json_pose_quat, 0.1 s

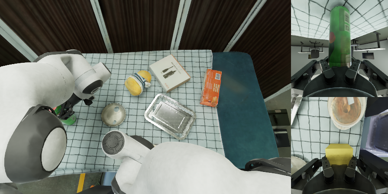R 263 90 45, 1 0 -100, -100 -6 -1, 56. L 416 435 147, -54 77 -34, -83 -56 3, 54. Camera 202 -12 847, 40 2 -92, 3 -100 -1
{"right": {"position": [0.263, 0.090, 0.045], "rotation": [0.002, -0.729, 0.685, -0.004], "gripper": 0.056}, "left": {"position": [0.416, 0.435, 0.147], "rotation": [0.256, -0.720, 0.391, 0.513], "gripper": 0.054}}

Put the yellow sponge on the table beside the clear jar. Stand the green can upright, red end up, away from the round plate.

{"right": {"position": [0.263, 0.093, 0.037], "rotation": [-0.001, -0.731, 0.683, -0.003], "gripper": 0.017}, "left": {"position": [0.421, 0.438, 0.132], "rotation": [0.268, -0.721, 0.387, 0.509], "gripper": 0.015}}
